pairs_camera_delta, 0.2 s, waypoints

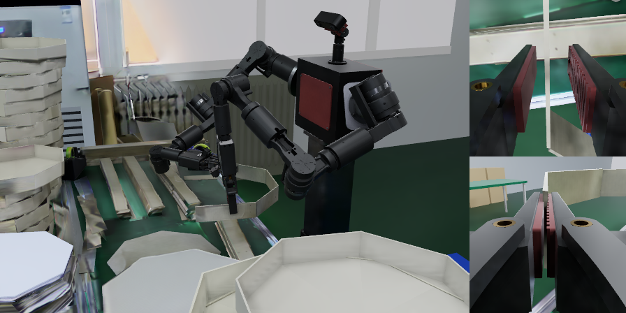R -1 41 1929, 86 17 -48, -51 30 -81, 2. L -8 151 1607, 10 93 36, -16 -34 93, 24. Camera 920, 0 -94 -34

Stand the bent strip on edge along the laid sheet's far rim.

R: position x=+6 y=+0 z=+0 rotation rx=-0.2 ry=+0.1 rz=+0.0 grip=-2 | L: position x=-14 y=+1 z=-3 rotation rx=+0.5 ry=+0.9 rz=-2.4 grip=+1
